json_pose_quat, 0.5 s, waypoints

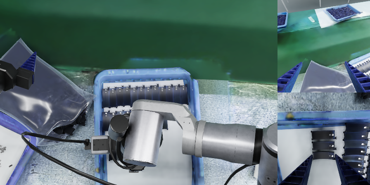R 274 47 22, -2 17 -99, 100 8 0, 56. L 445 309 265, 80 -24 -55, -28 -96 1, 103. Camera 134 24 1156, 25 1 -97, 5 -100 0
{"right": {"position": [0.274, 0.047, 0.022], "rotation": [0.064, -0.675, -0.733, -0.056], "gripper": 0.056}, "left": {"position": [0.445, 0.309, 0.265], "rotation": [0.072, 0.872, -0.123, 0.468], "gripper": 0.103}}

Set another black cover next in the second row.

{"right": {"position": [0.273, 0.048, 0.027], "rotation": [0.065, -0.673, -0.734, -0.060], "gripper": 0.044}}
